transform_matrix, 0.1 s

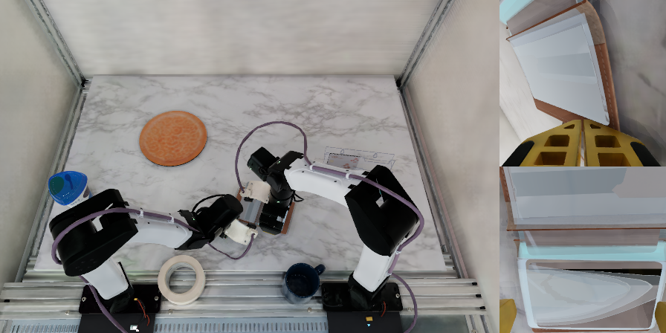R 225 -95 28, 0 3 -100, 94 -33 0, 93. L 239 25 13, 61 -33 -72, -57 46 -68, 0. Camera -164 -6 944, 51 -2 -86, -1 -100 1
right matrix: 0.331 0.943 0.004 0.225 0.943 -0.331 0.026 -0.095 0.025 -0.005 -1.000 0.028; gripper: 0.093
left matrix: -0.558 -0.568 0.605 0.239 -0.825 0.457 -0.332 0.025 -0.088 -0.684 -0.724 0.013; gripper: 0.000

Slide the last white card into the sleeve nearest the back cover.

right matrix: 0.295 0.954 0.050 0.244 0.938 -0.299 0.177 -0.065 0.183 -0.006 -0.983 0.037
left matrix: -0.577 -0.594 0.560 0.228 -0.811 0.496 -0.309 0.032 -0.094 -0.633 -0.768 -0.002
